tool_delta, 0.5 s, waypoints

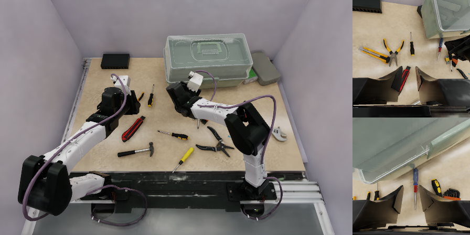R 53 776 551, 21 47 86, 91 23 -35, 45. L -188 725 462, 21 54 82, 97 -20 -11, 39. Camera 864, 0 88 48, 100 0 0

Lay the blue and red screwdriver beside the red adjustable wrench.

R500502500491503495498 L500493454501487507501
